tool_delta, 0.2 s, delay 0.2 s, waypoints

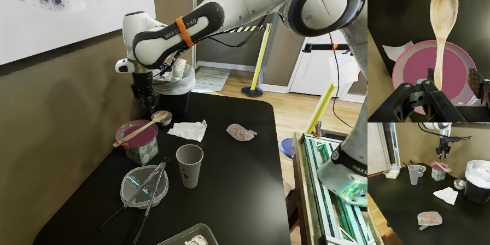R -164 396 639, -4 100 4, 79 5 -61, 50. Camera 645, -1 60 80, 100 2 0

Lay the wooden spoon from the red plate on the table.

R486489522502497505501
